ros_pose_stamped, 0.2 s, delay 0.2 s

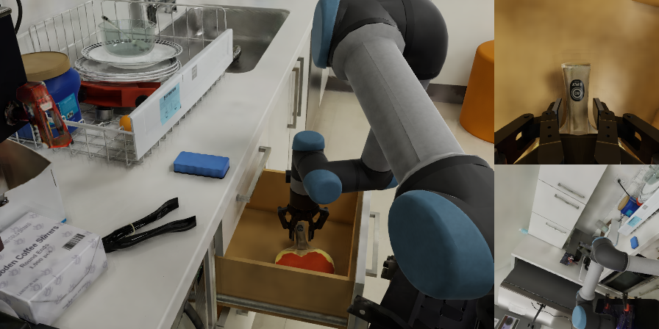R 500 -401 -321, 0 0 -100, -87 -49 0, 36. Camera 111 563 556, 42 -73 -54, -87 -50 0
pose: {position: {x: 0.5000, y: -0.4006, z: -0.3212}, orientation: {x: -0.862, y: 0.507, z: 0.001, w: 0.002}}
gripper: {position: 0.0362}

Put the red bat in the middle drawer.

pose: {position: {x: 0.5009, y: -0.4010, z: -0.3407}, orientation: {x: -0.862, y: 0.507, z: 0.000, w: 0.002}}
gripper: {position: 0.0000}
